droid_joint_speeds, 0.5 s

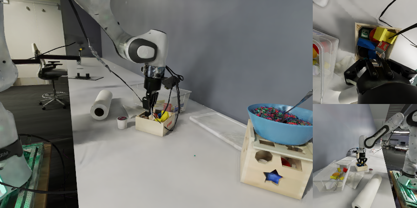R joints -12 9 18 -127 2 133 -129, 522 66 64, -8 7 -99, -72 -70 1, 30. Camera 213 -620 362, 43 85 -32, 90 -44 4

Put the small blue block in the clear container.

[0.03, -0.09, 0.02, 0.19, 0.04, -0.28, 0.26, 1.00]
